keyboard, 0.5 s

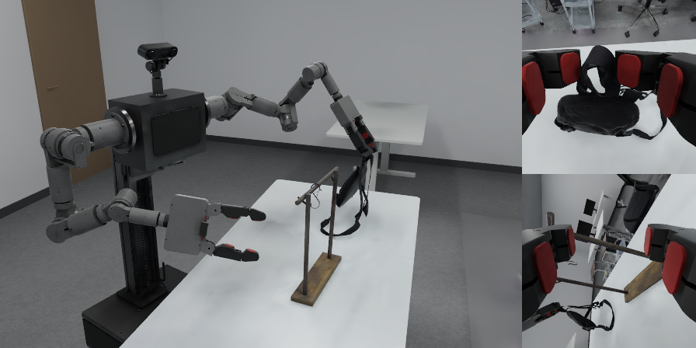R -10 688 1305, 98 17 -4, -17 93 -33, 106. L 497 628 1975, 51 82 -27, -47 0 -88, 15. Base. Camera 953, 0 34 94, 100 0 0

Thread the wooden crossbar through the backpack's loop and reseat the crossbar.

L> a16 r39 s84 k6 e27 l9 x9 B 0 0 0.1
